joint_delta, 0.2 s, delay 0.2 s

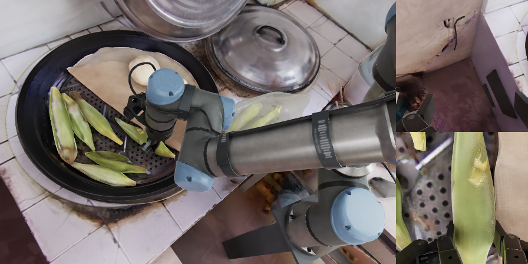R joints -33 -109 -120 -40 90 23, 382 -130 20, 2 2 -100, 56 -83 -1, 43. L joints -46 -53 -111 -84 69 41, 375 527 420, 48 -3 -87, -2 -100 2, 88. Camera 71 0 756, 38 -32 -87, -37 -91 18

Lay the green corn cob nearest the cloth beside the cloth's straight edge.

R500533516450499503544
